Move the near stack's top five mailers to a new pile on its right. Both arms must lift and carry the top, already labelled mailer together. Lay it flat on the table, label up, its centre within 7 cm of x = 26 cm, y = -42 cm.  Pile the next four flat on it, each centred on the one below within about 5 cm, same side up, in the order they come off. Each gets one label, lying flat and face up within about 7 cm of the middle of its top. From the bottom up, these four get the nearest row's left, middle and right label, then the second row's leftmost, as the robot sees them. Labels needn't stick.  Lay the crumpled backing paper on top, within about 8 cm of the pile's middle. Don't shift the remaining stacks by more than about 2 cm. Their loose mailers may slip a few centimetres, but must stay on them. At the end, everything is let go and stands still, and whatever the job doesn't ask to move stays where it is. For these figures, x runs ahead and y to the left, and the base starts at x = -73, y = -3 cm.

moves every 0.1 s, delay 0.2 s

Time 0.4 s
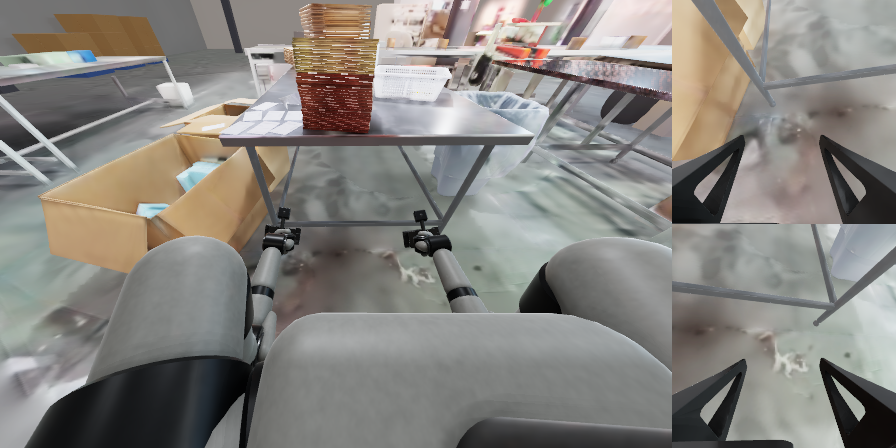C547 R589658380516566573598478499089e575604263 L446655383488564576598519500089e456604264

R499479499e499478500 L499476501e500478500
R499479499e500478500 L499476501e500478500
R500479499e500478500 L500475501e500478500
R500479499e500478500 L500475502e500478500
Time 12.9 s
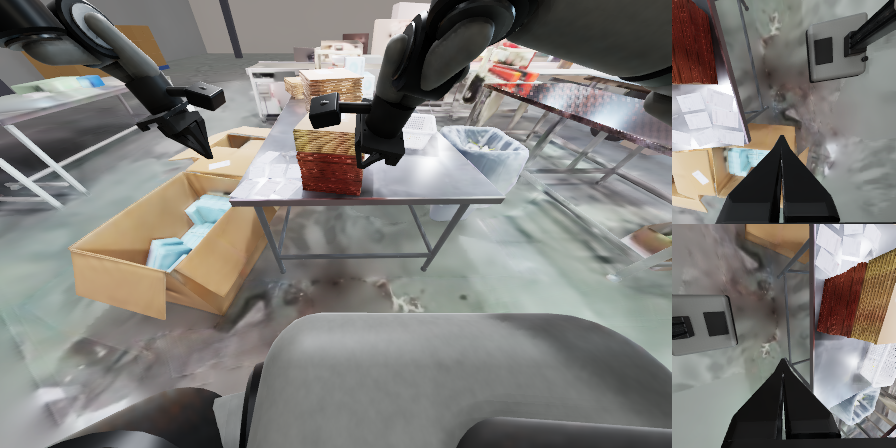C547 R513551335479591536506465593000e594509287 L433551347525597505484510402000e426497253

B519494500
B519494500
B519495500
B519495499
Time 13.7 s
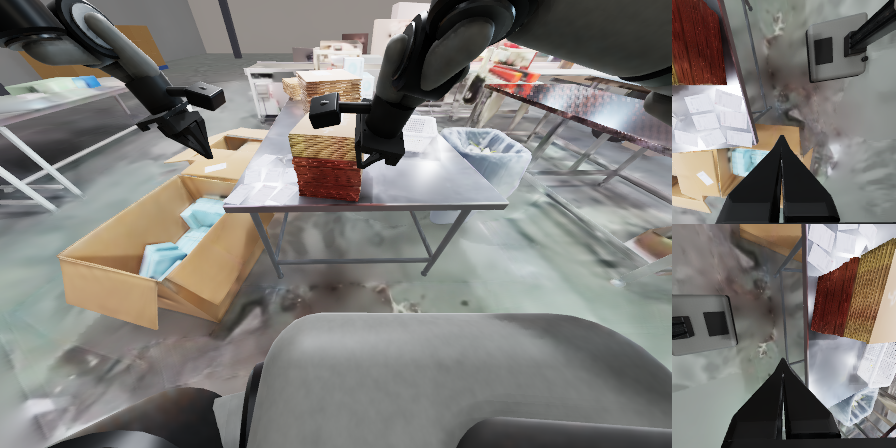C546 R513548336478591535505465593000e595507290 L433549347524597506486510401000e428495253

B519495500
B519495500
B519495499
B519495499
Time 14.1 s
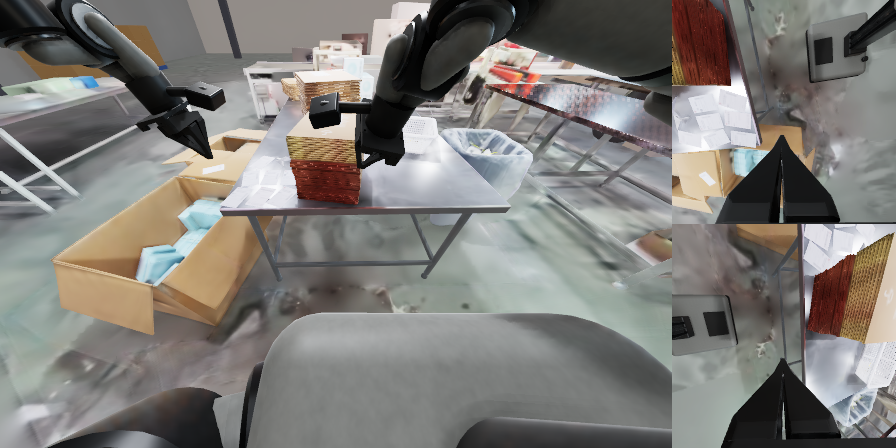C547 R511549335478591535503465594000e594507290 L432549345524597506487510401000e427495251

B519494500
B519494500
B519494500
B519495500
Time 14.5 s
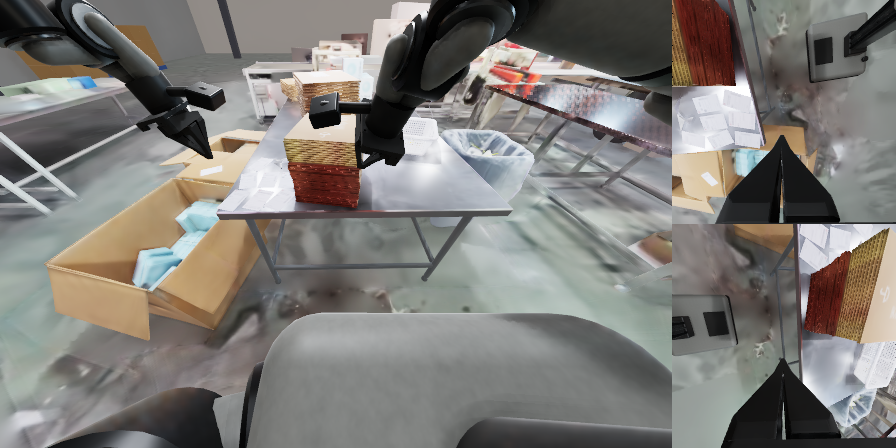C547 R518550337479591536505465593000e600509291 L439551348525597506485510402000e433497255

B519495500
B519495499
B519495499
B519495500
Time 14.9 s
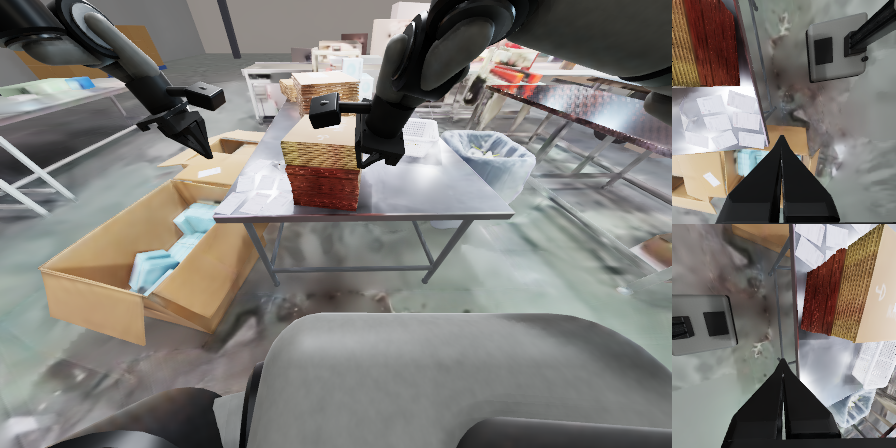C545 R514549340479591536507465593000e595507292 L435550353525597505483510402000e427495259

B520495500
B520495500
B520495500
B519495499
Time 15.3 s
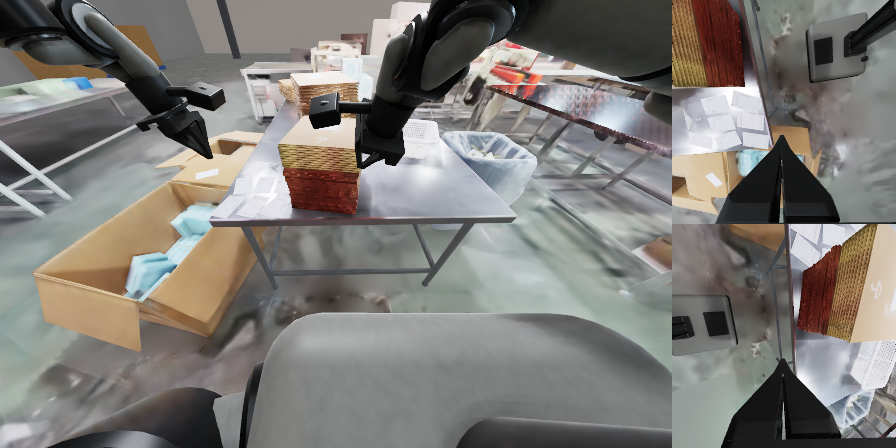C546 R514545339479591536505465593000e595503292 L434546350525597506485510402000e428491256

B519495499
B519495500
B519494500
B519494500
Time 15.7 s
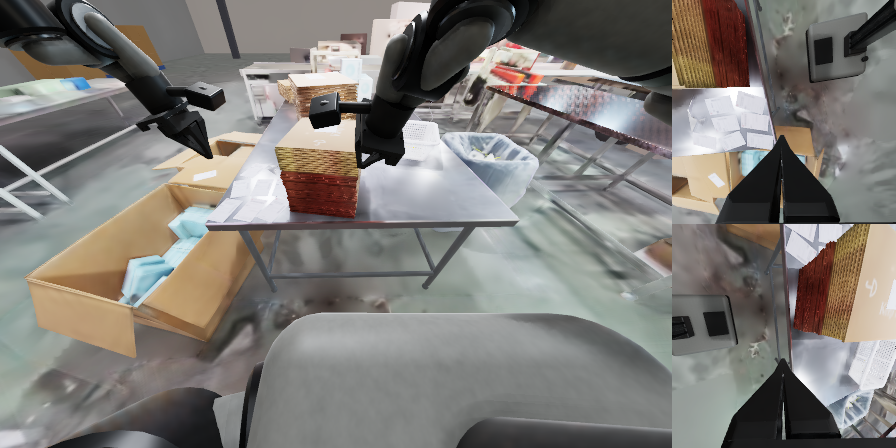C546 R516546338478591535504465593000e598504292 L436546349524597506486510401000e431492255

B519494500
B519495500
B519495500
B519495500
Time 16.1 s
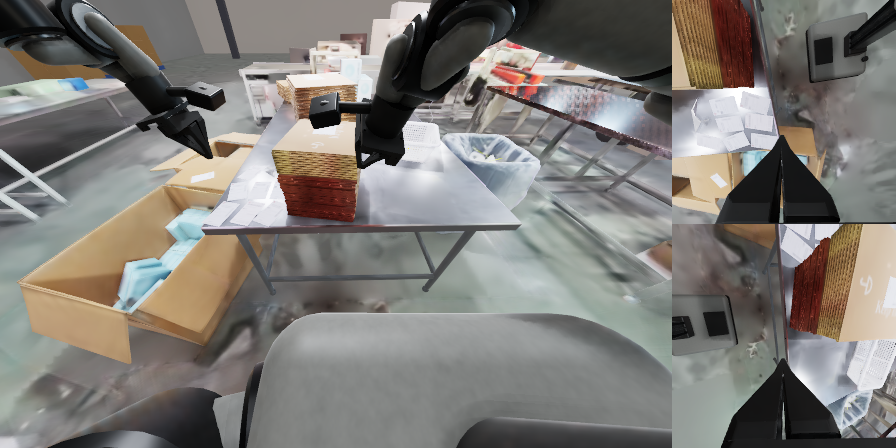C547 R513547336479591536505465593000e595505289 L433548347525597506485510402000e427493253

B519495499
B519495499
B519495500
B519495500
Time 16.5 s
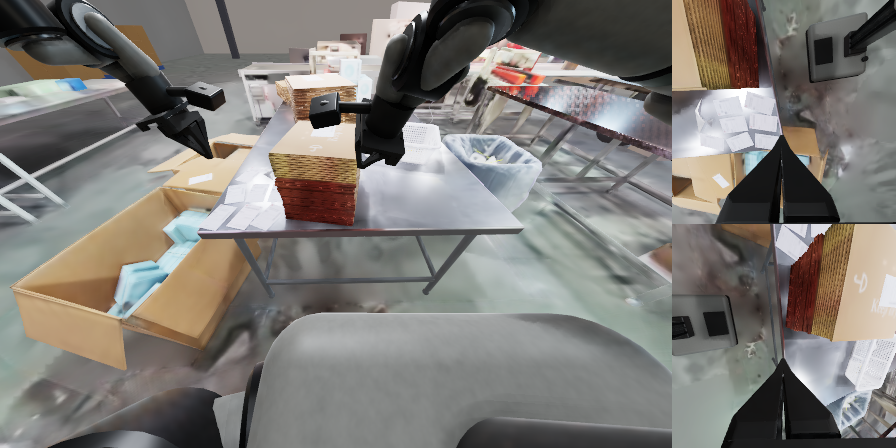C547 R511549332478591535505465593000e593507286 L432550343524597506486510401000e426495249

B519495499
B519495499
B519495500
B519494500
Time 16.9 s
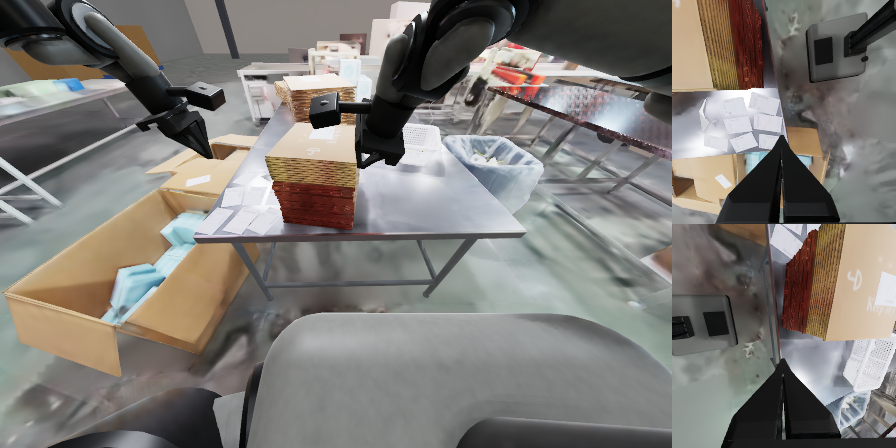C546 R514549336479591535505465593000e596507290 L434550347525597506486510401000e429495253

B519494500
B519494500
B519495499
B519495499
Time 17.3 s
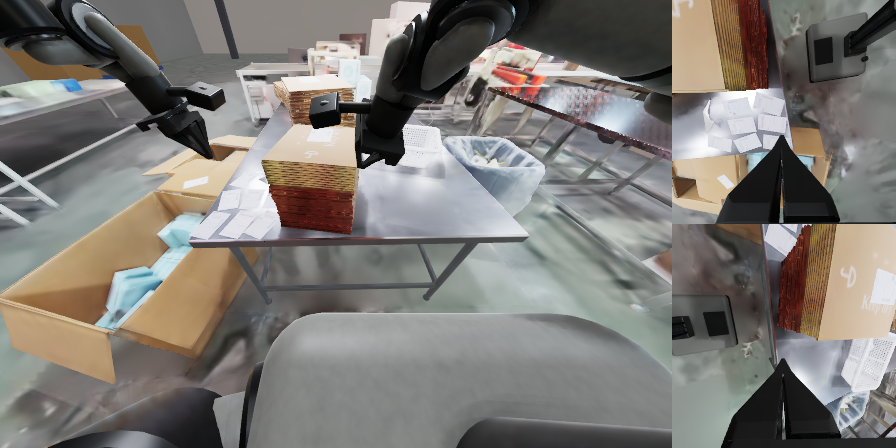C546 R512548336479591535505465593000e594507290 L433549347524597506486510401000e427495253

B519495500
B519495500
B520495500
B520495500
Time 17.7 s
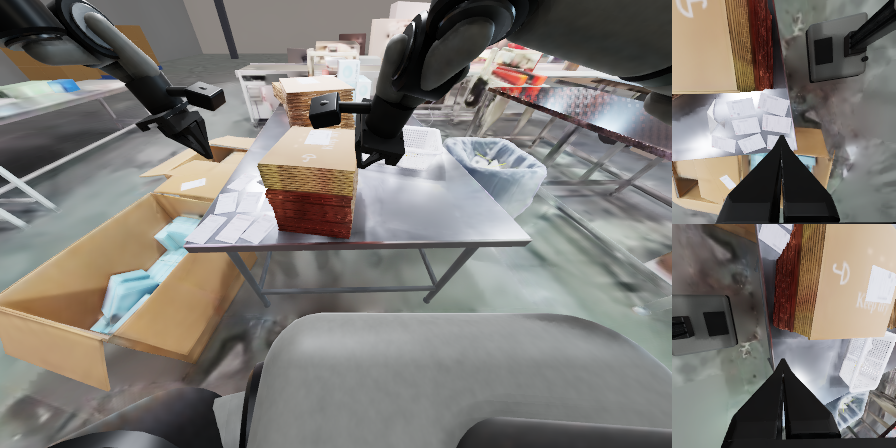C546 R514548338479591536505465593000e596506291 L434549349525597506485510402000e428494255

B520495499
B519495499
B519495500
B519495500
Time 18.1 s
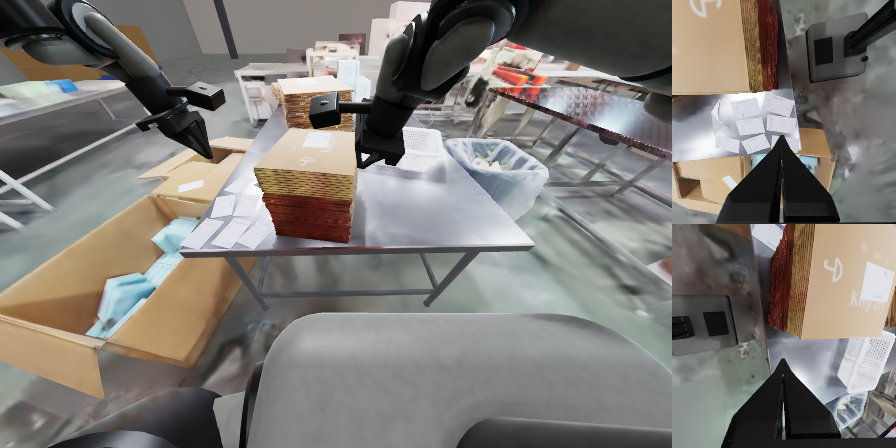C546 R506550335478591535504465593000e588508289 L426551345524597506486510401000e421496252

B519495499
B519494500
B519494500
B519494500
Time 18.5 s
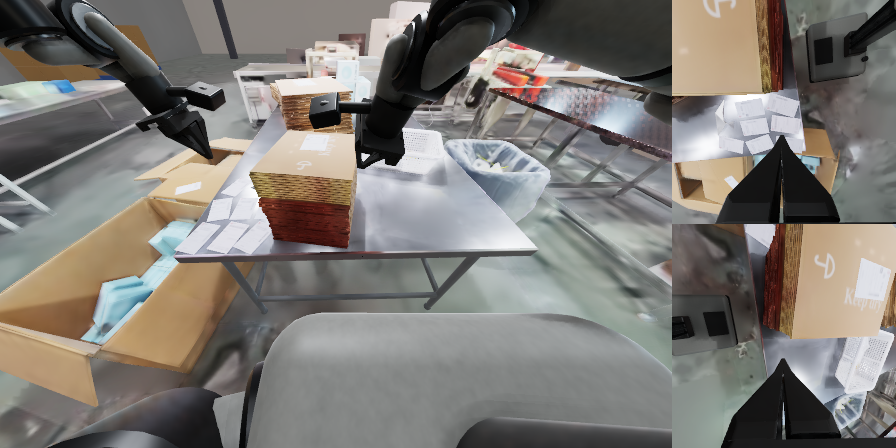C547 R511549335479591536506465593000e592507288 L431549347525597506485510402000e425495253

B519495499
B519495499
B519495500
B519495500
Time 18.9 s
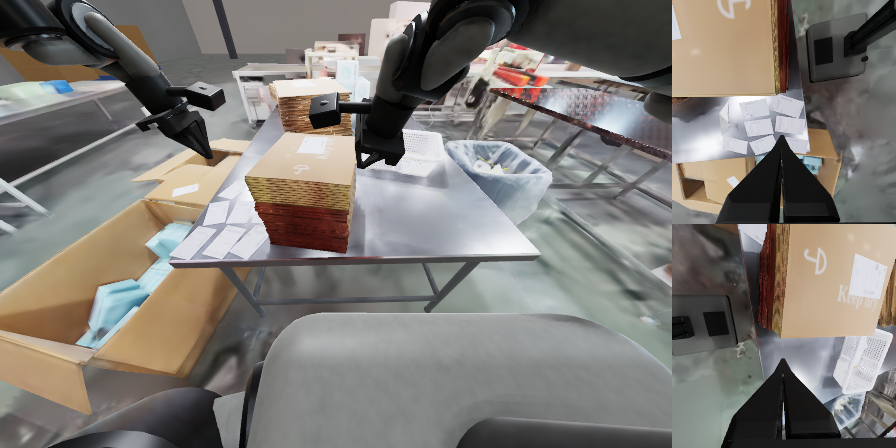C547 R513547332479591536506465593000e594505285 L433547344525597506485510402000e427493250

B519495500
B519495500
B519495499
B519495499
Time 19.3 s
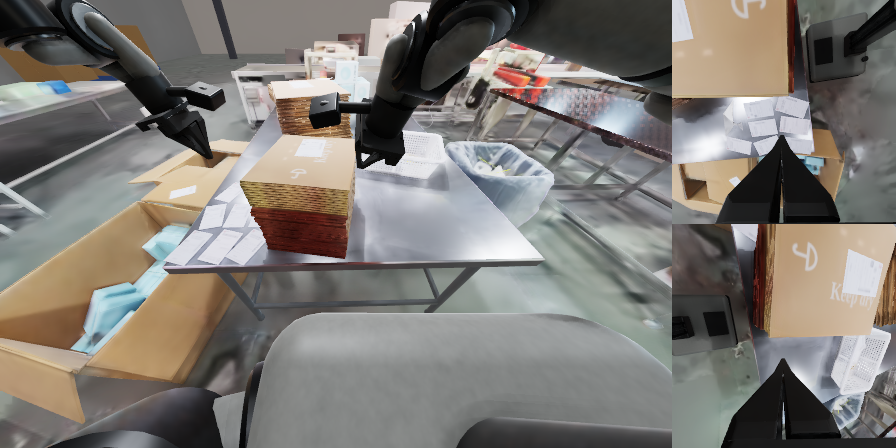C546 R509550336478591535505465593000e591508290 L430551347524597506486510401000e424496253

B519495500
B519495500
B519495500
B519494500
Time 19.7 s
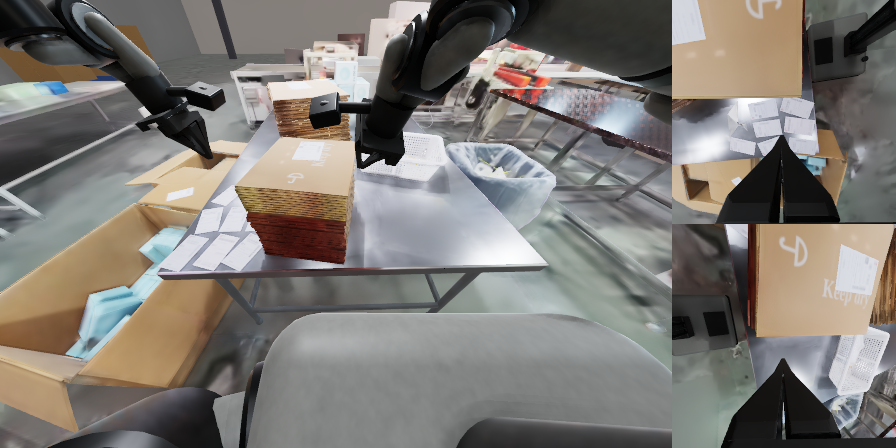C546 R512547336479591535505465593000e594506290 L433548347524597506486510401000e427494253

B519494499
B519494499
B520495500
B520495500
